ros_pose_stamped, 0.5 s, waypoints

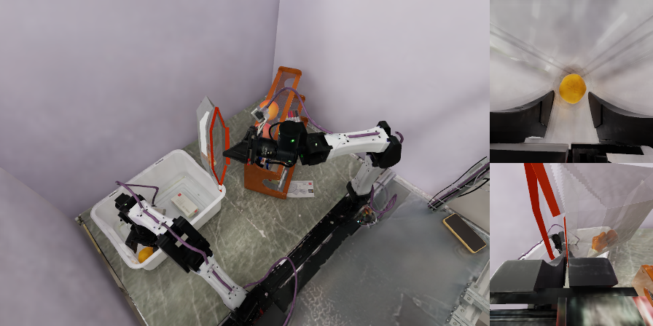R 323 90 418, 86 51 -3, 43 -75 -51, 2. L 403 442 55, -4 15 -99, -78 -63 -7, 71. Camera -76 389 1049, 43 -39 -81, -68 -74 0
right_pose: {position: {x: 0.3230, y: 0.0900, z: 0.4176}, orientation: {x: -0.717, y: -0.001, z: -0.601, w: 0.353}}
right_gripper: {position: 0.0016}
left_pose: {position: {x: 0.4034, y: 0.4422, z: 0.0551}, orientation: {x: -0.900, y: 0.427, z: 0.052, w: 0.061}}
left_gripper: {position: 0.0712}

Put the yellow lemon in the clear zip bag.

right_pose: {position: {x: 0.3231, y: 0.0899, z: 0.4179}, orientation: {x: -0.717, y: -0.001, z: -0.601, w: 0.353}}
right_gripper: {position: 0.0000}
left_pose: {position: {x: 0.3991, y: 0.4450, z: 0.0364}, orientation: {x: -0.899, y: 0.431, z: 0.057, w: 0.058}}
left_gripper: {position: 0.0423}
